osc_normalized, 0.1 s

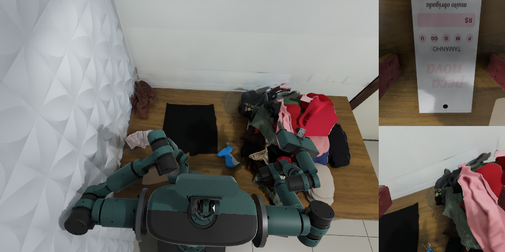R 386 -382 395, 94 1 -35, -11 -94 -33, 86. L 204 75 16, -18 2 -98, 6 100 1, 70. Camera -96 45 1233, 49 1 -87, 4 -100 2

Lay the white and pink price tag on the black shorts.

[0.000, 0.000, 0.000, 0.000, 0.000, 0.000, -1.00, 0.001, 0.002, -0.009, 0.002, -0.001, 0.003, -0.60]
